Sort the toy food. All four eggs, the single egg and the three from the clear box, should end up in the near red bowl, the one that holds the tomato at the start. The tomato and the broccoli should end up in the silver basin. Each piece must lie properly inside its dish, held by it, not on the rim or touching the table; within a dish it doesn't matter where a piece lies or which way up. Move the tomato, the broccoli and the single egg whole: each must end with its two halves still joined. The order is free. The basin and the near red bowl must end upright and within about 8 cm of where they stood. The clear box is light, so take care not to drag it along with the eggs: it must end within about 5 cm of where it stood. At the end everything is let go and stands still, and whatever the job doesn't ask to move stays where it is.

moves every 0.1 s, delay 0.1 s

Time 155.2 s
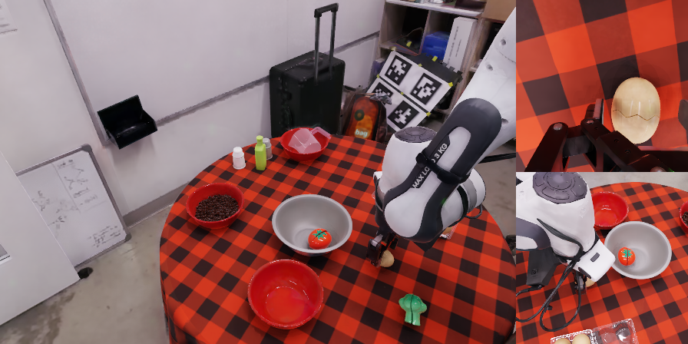C538 R565675383500600500427500431067e598514336

R500504503500499500460
R500501501500500500460
R499499500500500500460
R499498499500500500460
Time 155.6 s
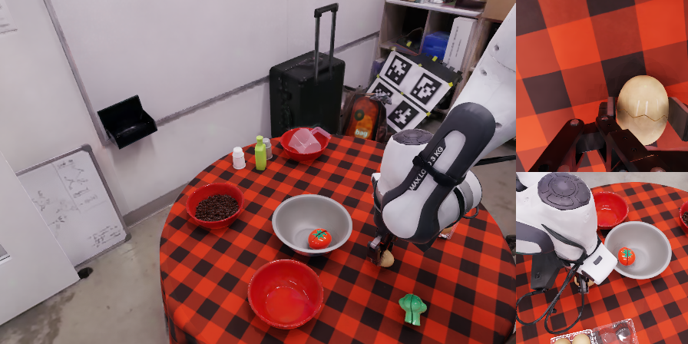C538 R565677384500600500428500430045e597516337

R499498498500500500460
R500498498500500500460
R500498499500500500460
R501498499
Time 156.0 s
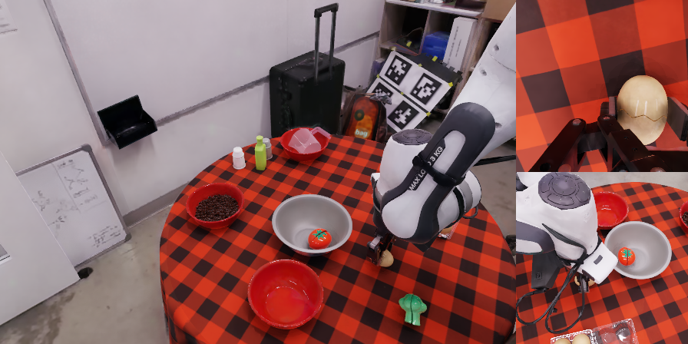C538 R565677384500600500428500430045e597515336

R501498499
R501498499
R501498499
R503492497
R504486495
R503473493
R502460491
R495454487
R489451482
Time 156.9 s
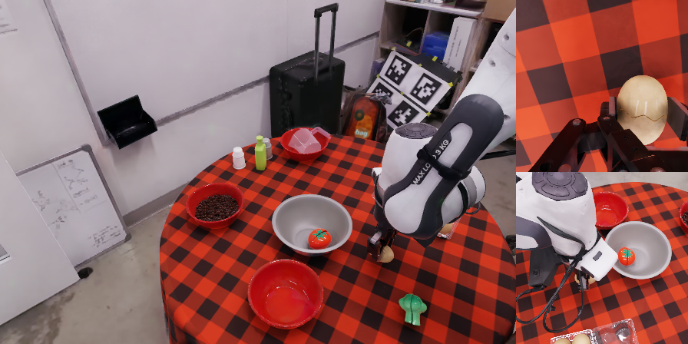C538 R564672385499600501428500430045e599512334

R492464481
R497477484498502498490
R504489488498502497490
R508496492498503497490
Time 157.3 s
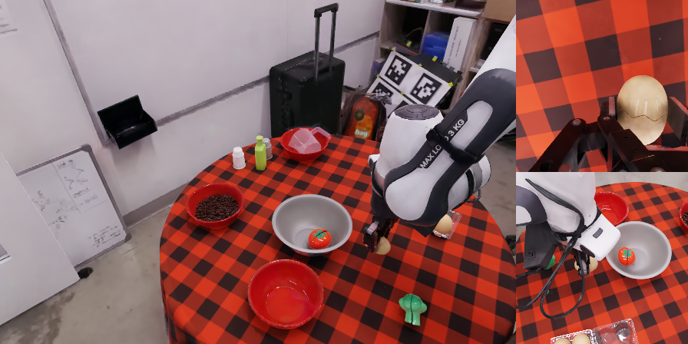C538 R560662382497600501430499429045e601505329

R508498494498503497490
R507498494498503497490
R504497495499502498490
R502496497
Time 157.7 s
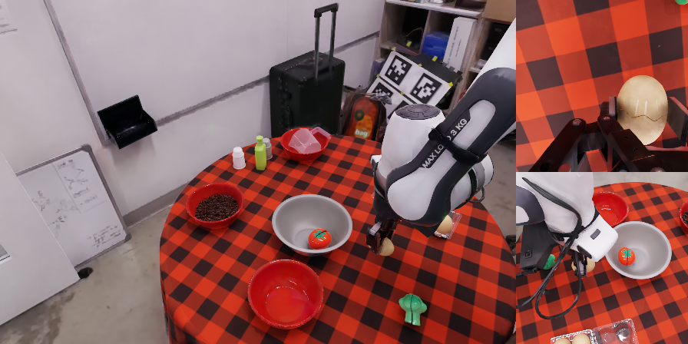C538 R562662381499600500429499430045e601504328

R500497498
R501498499
hold
hold
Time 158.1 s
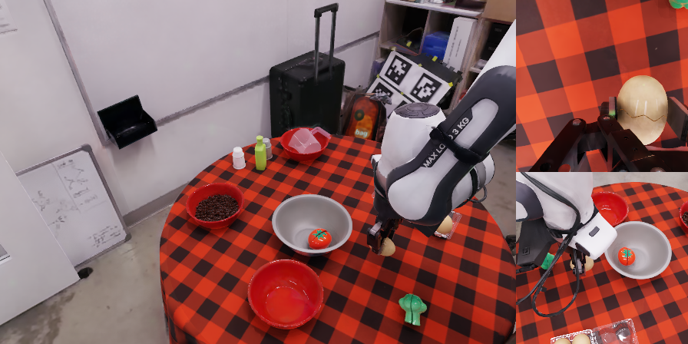C538 R562661380500600500428500431045e601503327

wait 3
R495495497
R491489494
R479485489
R469483485
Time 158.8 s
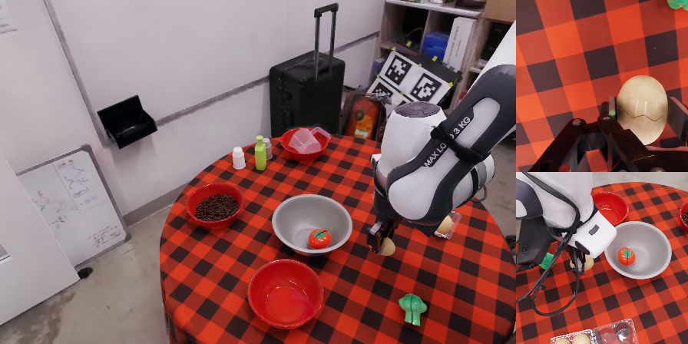C538 R560659379500600500428500430045e601503325

R461485482
R458488482
R457491484
R457494486
